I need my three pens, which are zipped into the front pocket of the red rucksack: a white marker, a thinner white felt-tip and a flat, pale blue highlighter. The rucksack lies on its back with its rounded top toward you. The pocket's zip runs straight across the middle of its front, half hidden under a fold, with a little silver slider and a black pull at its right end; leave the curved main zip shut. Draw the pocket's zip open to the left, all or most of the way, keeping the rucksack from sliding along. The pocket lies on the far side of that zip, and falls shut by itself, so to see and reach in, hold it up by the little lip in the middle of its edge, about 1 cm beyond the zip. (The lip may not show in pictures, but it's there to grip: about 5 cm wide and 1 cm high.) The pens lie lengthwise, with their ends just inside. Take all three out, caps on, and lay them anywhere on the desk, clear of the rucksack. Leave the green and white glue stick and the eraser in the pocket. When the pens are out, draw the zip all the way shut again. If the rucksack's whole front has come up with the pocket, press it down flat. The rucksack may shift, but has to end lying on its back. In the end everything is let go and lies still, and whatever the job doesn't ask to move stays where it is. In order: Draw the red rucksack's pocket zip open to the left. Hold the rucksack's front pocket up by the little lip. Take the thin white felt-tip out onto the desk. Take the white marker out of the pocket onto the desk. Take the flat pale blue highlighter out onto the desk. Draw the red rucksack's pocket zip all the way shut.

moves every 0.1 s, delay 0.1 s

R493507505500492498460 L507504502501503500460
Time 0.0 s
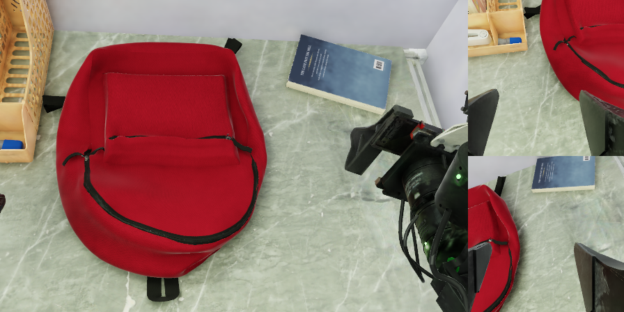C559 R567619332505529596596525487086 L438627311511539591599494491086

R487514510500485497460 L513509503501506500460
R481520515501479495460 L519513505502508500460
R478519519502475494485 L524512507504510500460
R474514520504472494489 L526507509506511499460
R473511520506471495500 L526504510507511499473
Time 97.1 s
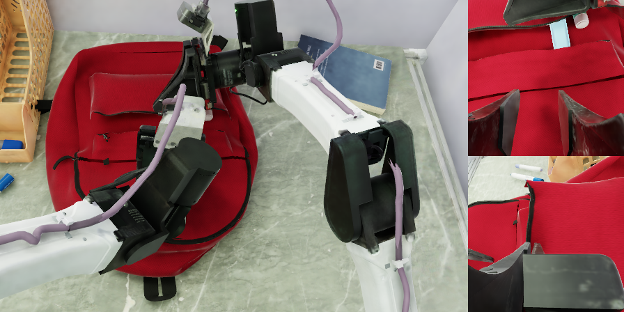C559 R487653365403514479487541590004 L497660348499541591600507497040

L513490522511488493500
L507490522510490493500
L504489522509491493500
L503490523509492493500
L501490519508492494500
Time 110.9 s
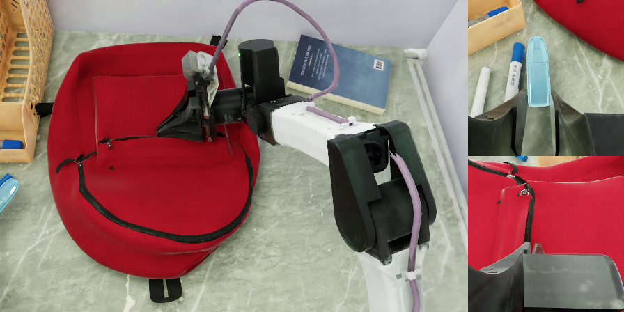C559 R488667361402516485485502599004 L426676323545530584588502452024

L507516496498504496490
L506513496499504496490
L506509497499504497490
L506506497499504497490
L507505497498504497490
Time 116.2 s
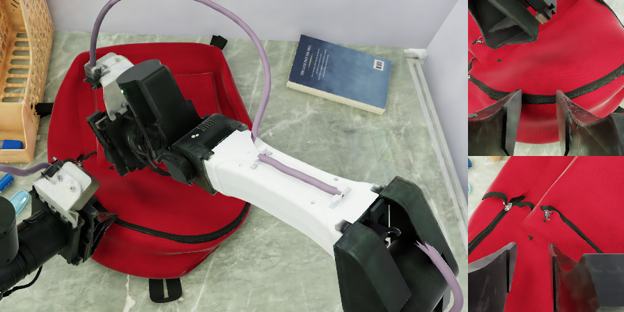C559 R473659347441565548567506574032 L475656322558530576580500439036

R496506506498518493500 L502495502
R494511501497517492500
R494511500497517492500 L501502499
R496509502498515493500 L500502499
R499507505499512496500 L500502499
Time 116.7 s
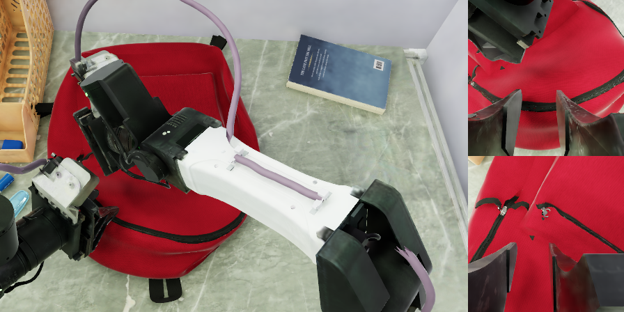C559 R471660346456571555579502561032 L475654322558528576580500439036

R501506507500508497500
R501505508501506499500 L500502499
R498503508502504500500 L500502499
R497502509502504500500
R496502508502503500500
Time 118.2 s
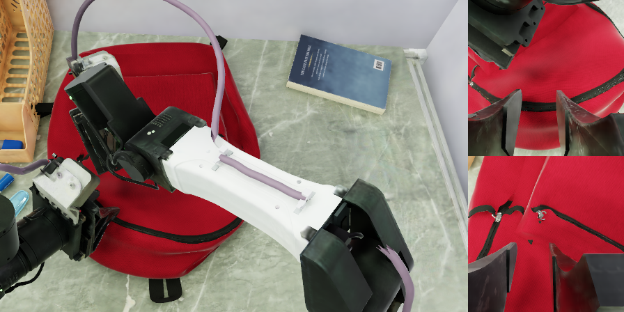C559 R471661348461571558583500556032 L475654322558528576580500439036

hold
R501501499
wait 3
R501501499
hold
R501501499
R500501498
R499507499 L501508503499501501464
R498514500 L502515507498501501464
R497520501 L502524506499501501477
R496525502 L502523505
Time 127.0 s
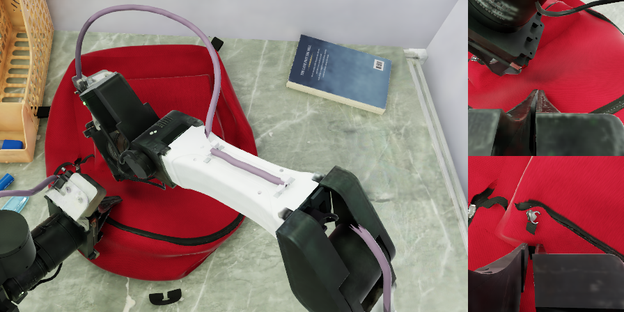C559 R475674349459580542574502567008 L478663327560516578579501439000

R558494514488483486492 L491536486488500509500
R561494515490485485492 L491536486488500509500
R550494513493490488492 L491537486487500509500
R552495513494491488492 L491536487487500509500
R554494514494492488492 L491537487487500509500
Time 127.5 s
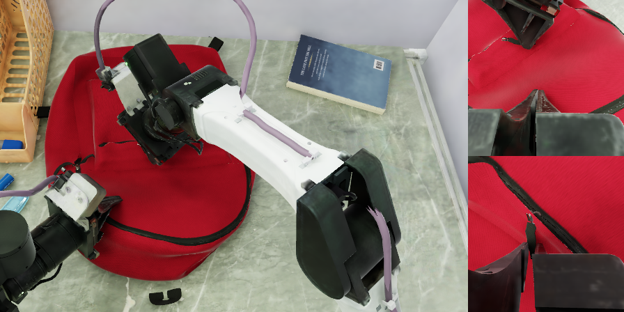C559 R488673352462589525560503580008 L478663327560516578579501439000

R548494513495493489492 L491537487487500509500
R553494514494494488492 L491536486487500509500
R557495514494493488492 L491537486487500509500
R549495512496495490492 L491537486487500509500
R549495511497497492492 L491537487487500509500
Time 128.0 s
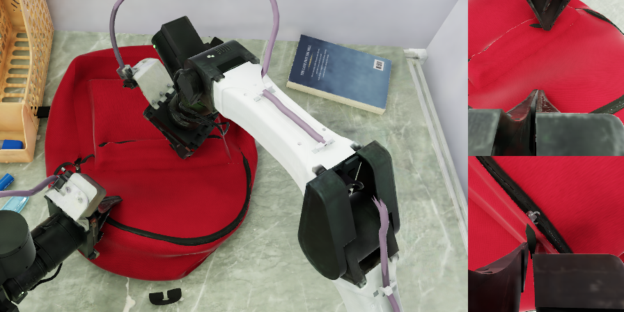C559 R502673355470594513550504587008 L478663327560516578579501439000

R548496511499498494492 L491537486487500509500
R546495512501499495492 L491536487488500509500
R546495511502499496492 L491536487488500509500
R543494511502500496492 L491536487488500509500
R534494509502501496492 L491536486488501509500
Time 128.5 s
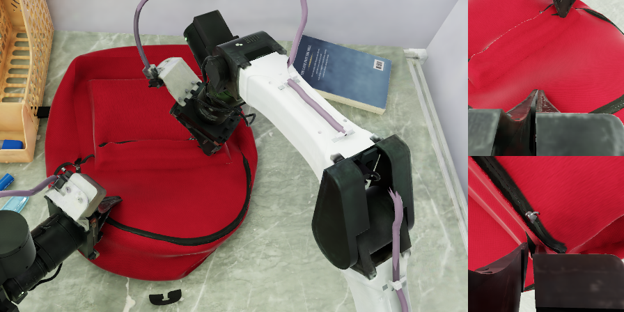C559 R512673357470595510546505589008 L478663327560516578579501439000

R530494508502501496492 L491536487488500509500
R527494507502501496492 L491536487488500509500
R528494507502501496492 L491536487488500509500
R529494508503502496492 L491536487488500509500
R529494508503502496492 L491536487488500509500
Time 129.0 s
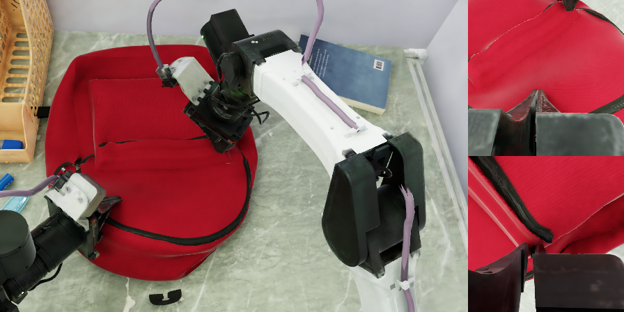C559 R516673358470595509544505590008 L478663327560516578579501439000

R529493508503502496492 L491536487488500509500
R526493507502502496492 L491536487488500509500
R523493507502502496492 L491536486488500509500
R521492506502502496492 L491536487488500509500
R519492506503503496492 L491536487488500509500
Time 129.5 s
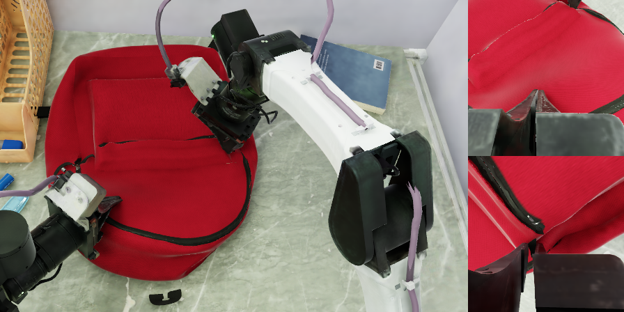C559 R519674359470595509543505590008 L478663327560516578579501439000

R519492506502503496492 L491536487488500509500
R518492506502503496492 L491536487488500509500
R517492506503503496492 L491536487488500509500
R513492505503502497492 L491536487488500509500
R509492504503501497492 L491536487488500509500
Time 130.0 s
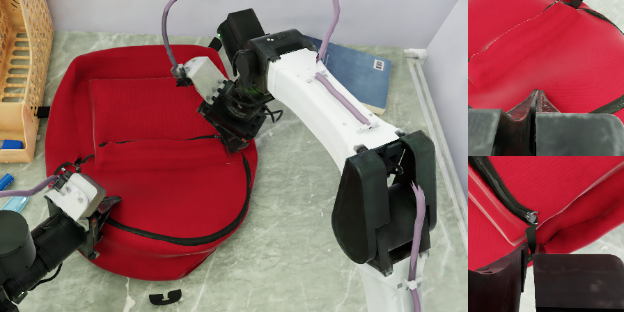C559 R522674359471595509545505589008 L478663327560516578579501439000

R507492504503501498492 L491536487488500509500
R506492504503501498492 L491536486488500509500
R505493504503501498492 L491536487488500509500
R505493504503501498492 L491536487488500509500
R505494504503501498492 L491537487487500509500
R504494504503501499492 L491537486487500509500
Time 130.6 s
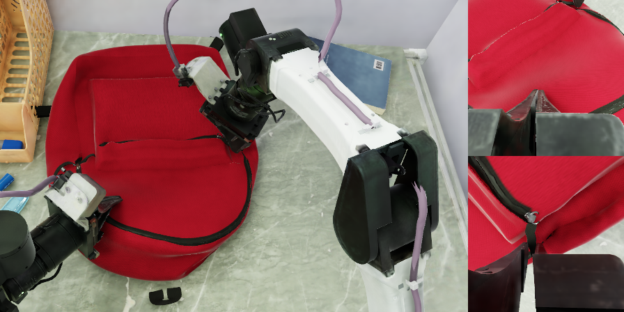C559 R523673359473596509545504589008 L479663327561515578579501439000

R503496504 L490538486487500509500
R501496505 L490539486487500509500
R500497506 L490539486486500509500
R499497506 L490540486486500510500
R499497506 L490540486486500510500
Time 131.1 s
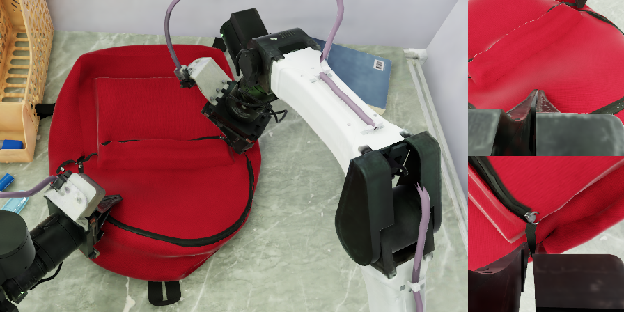C559 R524673358474596509545504589008 L479662327561514578579501438000

R499497506 L490540486486500510500
R499497506 L490540486486500510500
R499498506 L490540486486500510500
R499498505502500501525 L490540486486500510533
R499498505502500501525 L490540486486500510533
R498498504501500501523 L491540486486500510528
R488499494498497504500 L495539483486503509500
R479500488496495505500 L496539482486503509500
R480501487495495505500 L496539482486503509500
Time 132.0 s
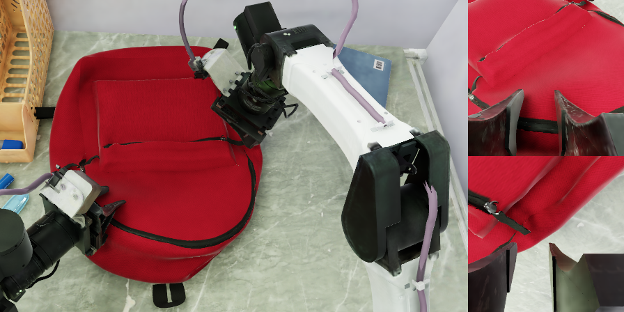C559 R529672364479596516550496587032 L477662329558515580581501441032

R482501488495496505500 L496539482486503509500
R487488490498497509500 L496540482486503509500
R495475493501499512500 L496539482486503509500
R503464494505500515500 L496521482486503509500
R508456494508500517500 L496503482486503509500
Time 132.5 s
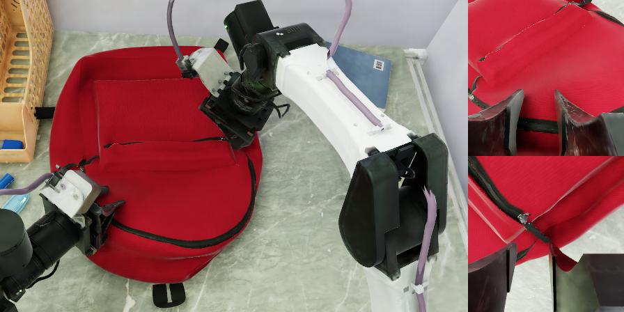C559 R523666360468594515545501589032 L477662328558515580581501441032

R524458491509501517500 L496485483486503509500
R535464489509501517500 L498469487489503507500
R542471484508500517500 L502451496495502504500
R544472484508499517500 L505437501
R527483491506498513500 L504443501
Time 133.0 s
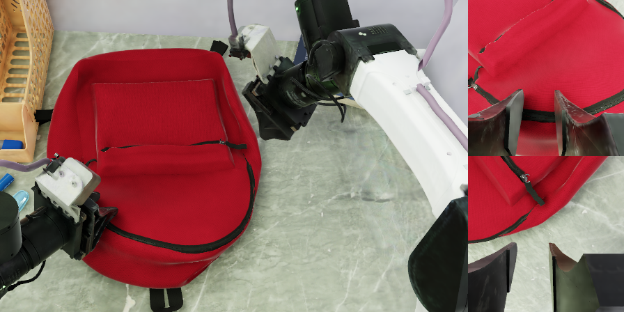C559 R537648354451583526548501588032 L475654324558531576580499440032

R511494497503498508500 L504454501
R498507500500497505500 L502464501
R495515500497497503500 L503467502503501499500
R497516500497498502500 L504462504505501497500
R498516500497499501500 L505457506508501496500
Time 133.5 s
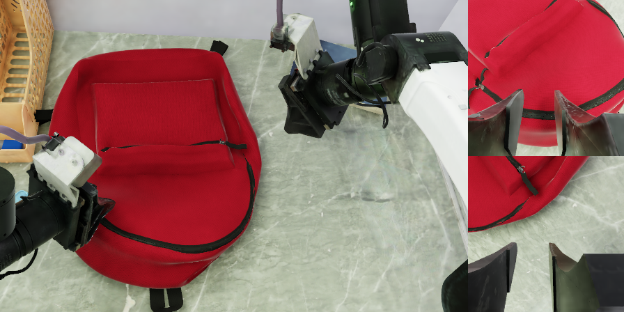C559 R540642354444578530547499588032 L475649322557539573579498439032

R500516500497500500500 L505454506510501495500
R500513501 L506454506510501495500
R500509502 L506454507510501494500
R501506502 L506456508510500494500
R501503500 L506459507510500494500
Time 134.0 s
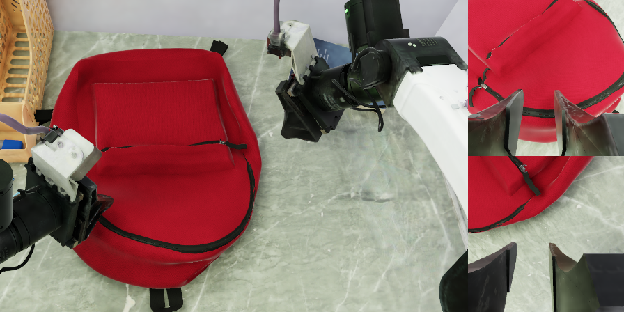C559 R540646354444578528546501589032 L475646322557539572579498439032

L506461507510501494500
L506461507511501494500
L506460508511501494500
L506460508511501494500
L506463507511500494500
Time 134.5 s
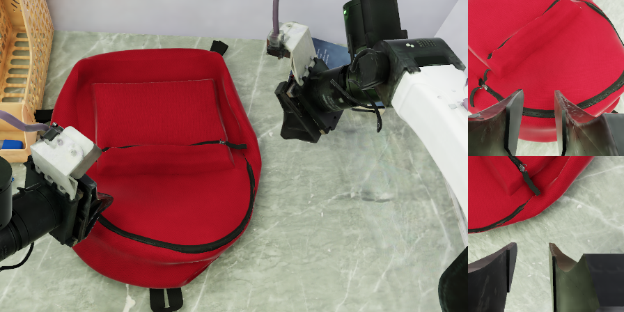C559 R540646354444578528546502589032 L475643323557537573579498439032

L504475505508500496500
L503488503504500498500
L501497503
L501499502
hold
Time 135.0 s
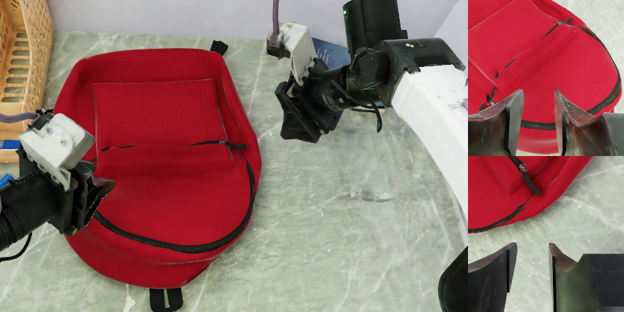C559 R540646354444578528546502589032 L476636324559530575579499439032

L500502501
L499503501
L499503501
L499502501
hold
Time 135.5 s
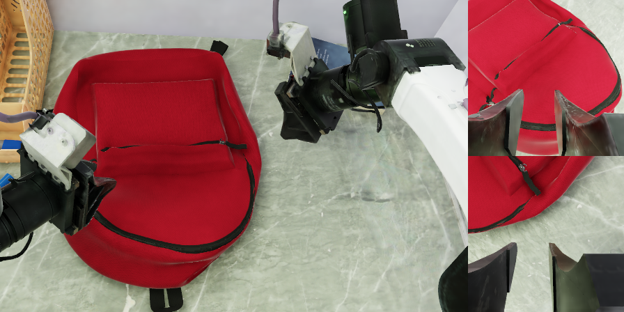C559 R540646354444578528546502589032 L476636324559530575579499439032

hold
hold
hold
hold
hold
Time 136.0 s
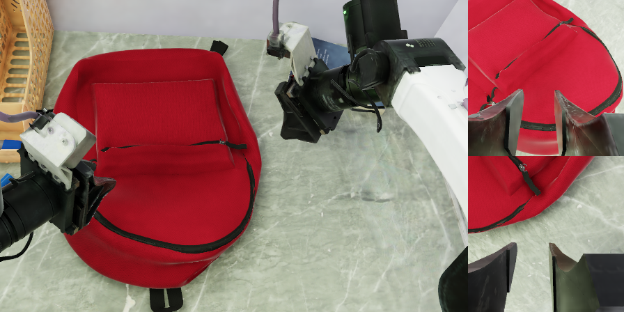C559 R540646354444578528546502589032 L476636324558530575579500439032

hold
hold
hold
hold
hold
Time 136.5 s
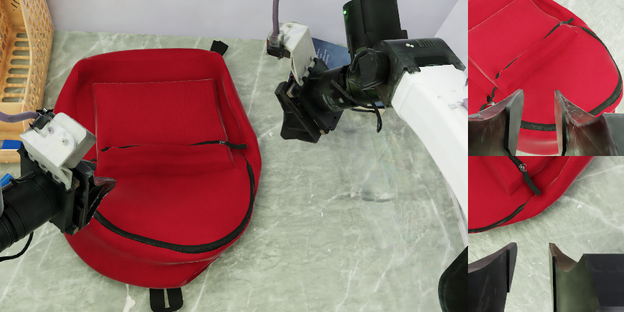C559 R540646354444578528546502589032 L476636324558530575579500439032

hold
hold
hold
hold
hold
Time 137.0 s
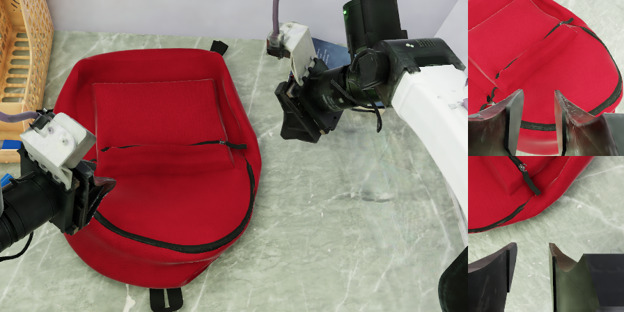C559 R540646354444578528546502589032 L476636324558530575579500439032

done
